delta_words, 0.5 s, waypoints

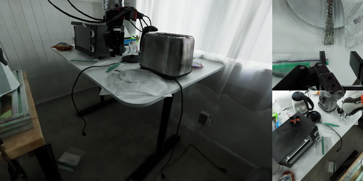R -90 147 609, -1 100 -3, -38 -3 -92, 40. Camera 250, 2 48 88, 100 -3 0

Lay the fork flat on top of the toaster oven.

R right 10 down 77 near 2 tipaway 1 tipright 1 open 1
